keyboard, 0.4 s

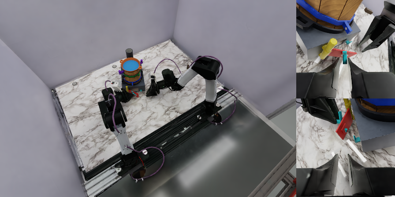R -3 892 611, -95 29 -13, -4 30 95, 24. L -121 875 590, 58 21 79, 75 -51 -41, 19. Camera 940, 0 85 53, 100 0 0

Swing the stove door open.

L> a11 r4 s15 x1
